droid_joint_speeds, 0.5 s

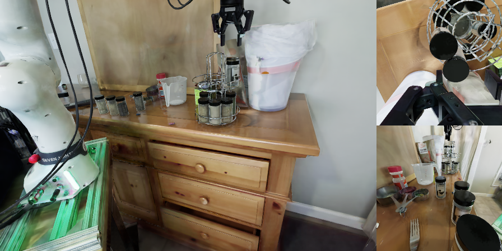R joints 2 7 2 -97 1 105 -30, 603 39 287, 0 4 -100, -55 83 3, 59. Camera 227 -597 354, 26 85 -46, 94 -33 -9

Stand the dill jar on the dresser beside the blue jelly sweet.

[-0.01, 0.00, 0.01, 0.00, 0.00, 0.00, 0.00, 0.33]
